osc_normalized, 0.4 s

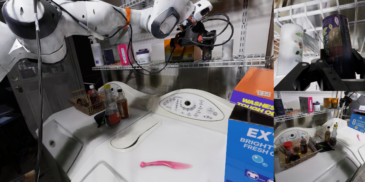R 895 -178 385, 76 -9 -64, 12 99 0, 41. Camera 198 -479 417, 60 75 -29, 75 -65 -12

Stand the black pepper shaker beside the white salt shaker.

[0.000, 0.001, -0.046, 0.000, 0.000, 0.000, 0.56]
